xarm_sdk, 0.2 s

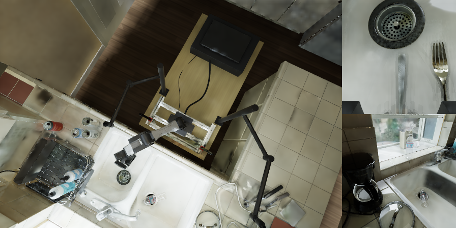R 415 -225 -181, 53 14 -84, 0 -99 -16, 33. Camera 136 -12 1233, -13 -7 -99, -46 89 0
arm.set_servo_cartesian([415.4, -224.9, -180.9, -169.3, -31.6, -5.6])
arm.set_gripper_position(376)

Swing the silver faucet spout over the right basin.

arm.set_servo_cartesian([416.3, -226.7, -178.0, -169.8, -31.8, -5.3])
arm.set_gripper_position(395)
